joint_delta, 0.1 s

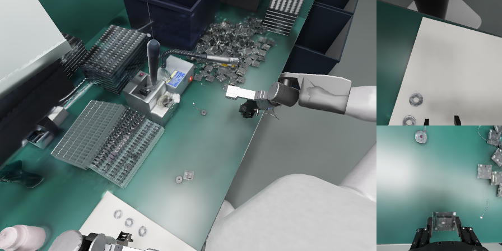R joints 71 86 -97 -110 56 47 4, 402 -401 83, 41 -6 -91, 57 -76 30, 37. L joints -100 81 127 -129 8 2 -68, 223 247 89, -9 -9 -99, -70 72 0, 44. Camera 123 88 879, 39 -27 -88, -57 -82 0

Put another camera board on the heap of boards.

R493520499539557456466490 L500500500500500500500499
